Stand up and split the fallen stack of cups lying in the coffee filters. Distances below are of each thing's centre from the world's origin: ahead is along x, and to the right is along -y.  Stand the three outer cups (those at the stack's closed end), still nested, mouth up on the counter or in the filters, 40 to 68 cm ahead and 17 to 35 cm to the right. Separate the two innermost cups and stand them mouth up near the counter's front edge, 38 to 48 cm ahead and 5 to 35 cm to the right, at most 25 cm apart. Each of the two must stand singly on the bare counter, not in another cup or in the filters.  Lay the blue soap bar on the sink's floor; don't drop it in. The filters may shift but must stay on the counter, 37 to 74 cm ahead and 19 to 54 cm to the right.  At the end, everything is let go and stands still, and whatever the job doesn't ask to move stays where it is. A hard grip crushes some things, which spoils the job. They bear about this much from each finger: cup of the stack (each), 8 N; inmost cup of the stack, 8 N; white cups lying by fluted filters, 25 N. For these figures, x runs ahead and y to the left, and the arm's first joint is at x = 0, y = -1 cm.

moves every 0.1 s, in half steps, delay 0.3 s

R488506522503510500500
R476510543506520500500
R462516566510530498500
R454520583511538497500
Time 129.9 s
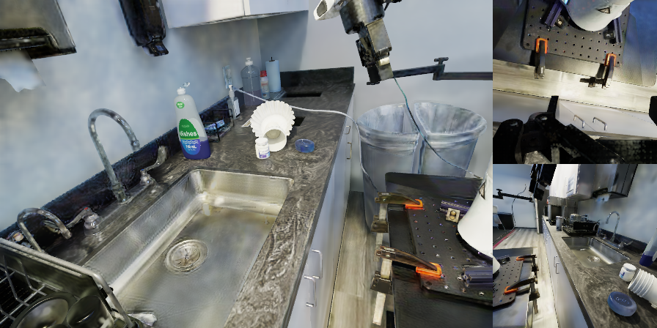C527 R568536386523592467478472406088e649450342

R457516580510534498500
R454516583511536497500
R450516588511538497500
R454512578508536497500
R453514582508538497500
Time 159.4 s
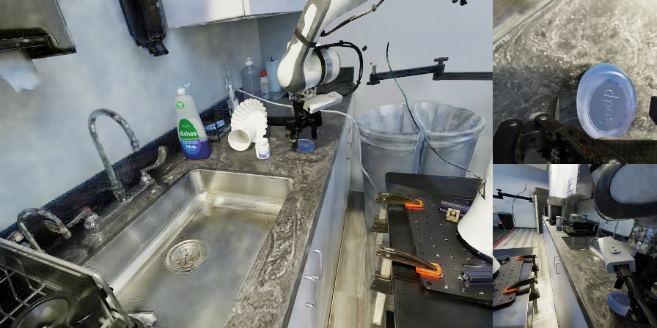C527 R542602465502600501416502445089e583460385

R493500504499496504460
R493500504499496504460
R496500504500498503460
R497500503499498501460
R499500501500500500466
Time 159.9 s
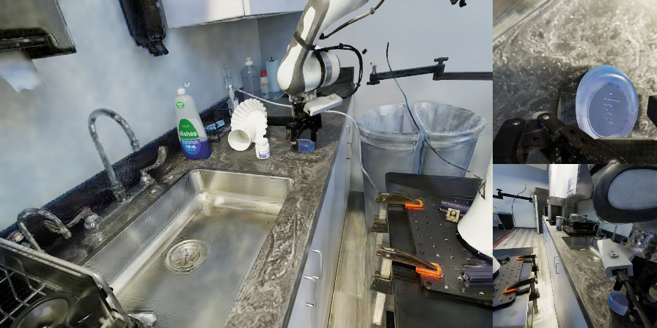C527 R541603465501600500417501445075e582461386

R500502500500500500475
R499502499500500500475
R499502499500500500475
hold
hold
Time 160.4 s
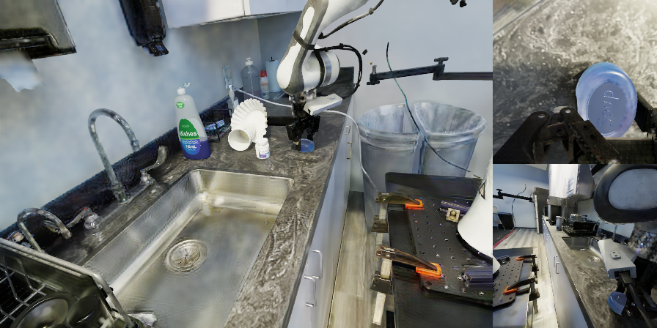C527 R541603466500600500417500444056e583461385

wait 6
R497468494500492500490
R493436490500486500490
R487390485500476500490
R487348476499468499490
R483324465497460497490
R496358466497470497490
R496364461499468499490
R491390451498460496490
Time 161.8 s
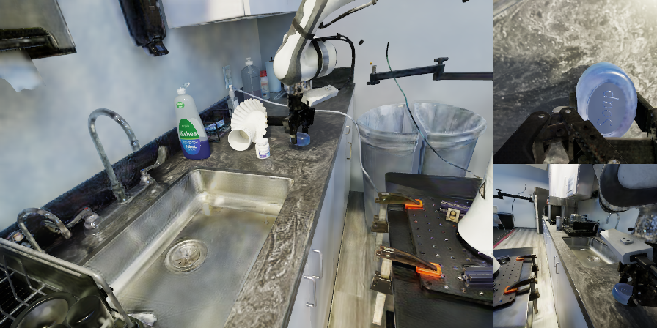C527 R536590465499600501426500433056e586457381

R481402441500452494490
R468420432500448494490
R461434428500446494490
R457454426500444494490
R458466428500444494490
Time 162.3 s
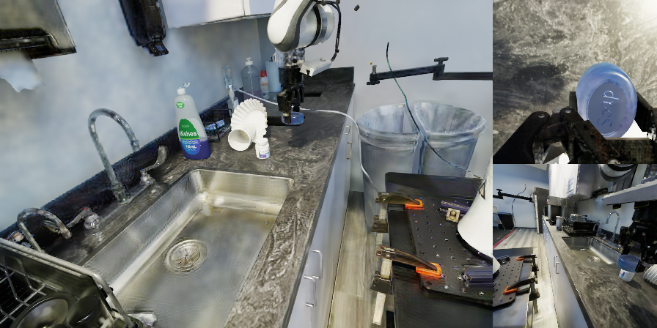C527 R529571458498600500445499416056e594451373

R460478429500444494490
R460482429501444496490
R458484430503444494490
R458486430503444494490
R457488432503444494490
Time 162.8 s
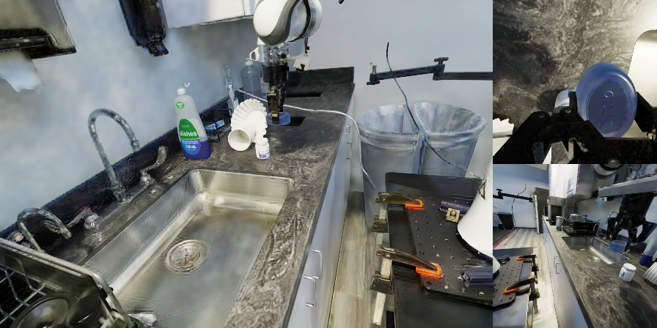C527 R516568444498600499478499403056e594449369

R457490435503444494490
R456494439503444494490
R453498442503444494490
R450504445504444496490
R448510448504444496490
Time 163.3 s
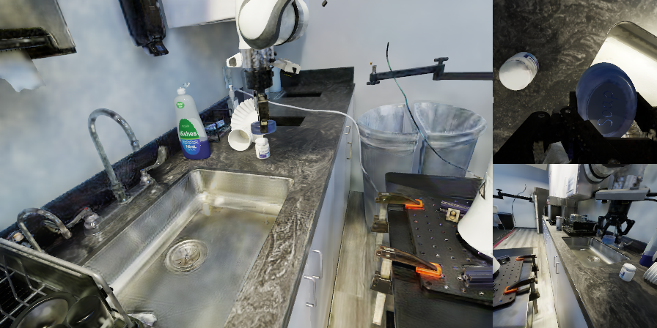C527 R505568431498600499509499400056e591450367

R446522452504446496490
R445530456506446497490
R461522477506460497490
R463532481507462498490
R464540483507460498490
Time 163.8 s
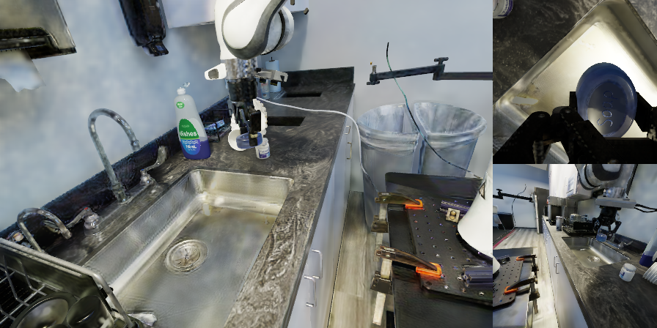C527 R493573416499600497546498411056e586452366

R467536485507464498490
R468550484507466498490
R468558487507466498490
R468568487506466500490
R476550496506474500490
